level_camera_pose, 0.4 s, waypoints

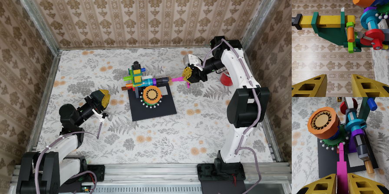R 156 746 528, -78 63 -2, -3 -1 100, 11. L -186 758 451, 70 -2 71, 2 100 1, 26. Camera 965, -2 87 50, 100 2 0
R539686382422563498497499600011 L454689363570498571502600501026

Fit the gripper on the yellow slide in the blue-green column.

R519675383414549486485502599000 L454689363571498570501600502026
